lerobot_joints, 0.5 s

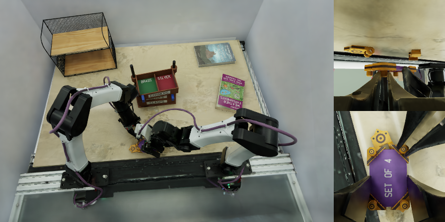R joints 69 84 31 13 -4 -5, 116 29 49, 19 74 -65, 97 -25 0, 60. L joints -33 112 68 -62 28 -58, 161 74 51, -47 -26 -84, 49 -87 0, 11. Camera -166 -35 902, 47 -3 -88, -8 -100 -1
{"right_j1.pos": 69.0, "right_j2.pos": 84.2, "right_j3.pos": 31.4, "right_j4.pos": 13.2, "right_j5.pos": -4.5, "right_j6.pos": -4.6, "right_grip.pos": 67, "left_j1.pos": -32.6, "left_j2.pos": 112.3, "left_j3.pos": 68.3, "left_j4.pos": -62.0, "left_j5.pos": 27.8, "left_j6.pos": -57.9, "left_grip.pos": 12}

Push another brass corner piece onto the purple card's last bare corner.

{"right_j1.pos": 68.9, "right_j2.pos": 84.1, "right_j3.pos": 31.5, "right_j4.pos": 13.6, "right_j5.pos": -4.3, "right_j6.pos": -4.2, "right_grip.pos": 21, "left_j1.pos": -33.0, "left_j2.pos": 112.3, "left_j3.pos": 68.5, "left_j4.pos": -62.2, "left_j5.pos": 28.3, "left_j6.pos": -58.8, "left_grip.pos": 0}
